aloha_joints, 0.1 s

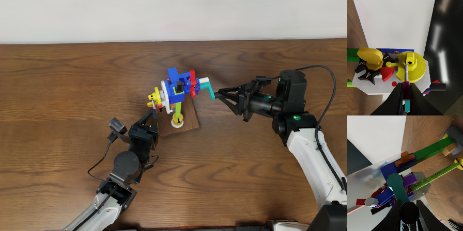R joints 1 86 60 -10 -54 81, 389 -108 249, 46 82 -35, -47 -11 -87, 16. L joints -32 69 20 48 -14 -91, 338 92 241, 95 -30 -1, 1 0 100, 8. Camera 50 42 932, 38 -1 -93, -3 -100 0
[-0.560, 1.207, 0.344, 0.846, -0.239, -1.594, 0.09, 0.017, 1.508, 1.048, -0.166, -0.947, 1.408, 0.18]

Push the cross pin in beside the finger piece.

[-0.559, 1.210, 0.343, 0.864, -0.236, -1.594, 0.00, 0.023, 1.508, 1.046, -0.165, -0.946, 1.408, 0.00]
